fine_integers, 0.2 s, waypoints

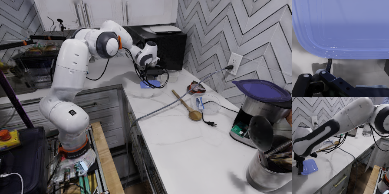R 604 398 5, 8 28 -96, -94 34 1, 86. Camera 112 -558 582, 36 74 -57, 90 -44 -1
60431,39778,511,-16666,23674,2672,8606

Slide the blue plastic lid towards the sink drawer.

58962,36995,706,-17937,22620,2842,8567
